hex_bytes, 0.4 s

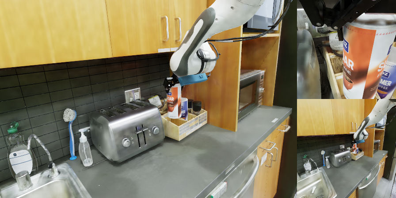R 118 217 927, -22 80 56, 92 -1 39, 77. Camera 481, -2 26 96, 100 8 0

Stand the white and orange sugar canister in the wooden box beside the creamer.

803800802800800800923
